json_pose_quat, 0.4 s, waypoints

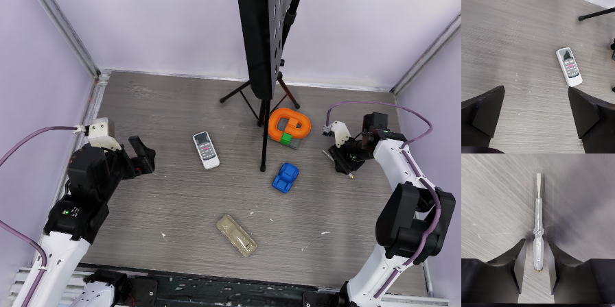R 422 -341 17, 23 25 -94, 71 -70 -2, 28. L 335 270 217, 88 -3 -48, 11 -96 26, 87. Camera 61 6 892, 40 2 -92, 7 -100 1
{"right": {"position": [0.422, -0.341, 0.017], "rotation": [0.075, -0.909, -0.380, -0.156], "gripper": 0.028}, "left": {"position": [0.335, 0.270, 0.217], "rotation": [0.084, 0.854, 0.111, 0.502], "gripper": 0.087}}

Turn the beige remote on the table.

{"right": {"position": [0.407, -0.329, 0.051], "rotation": [0.068, -0.910, -0.380, -0.152], "gripper": 0.030}}
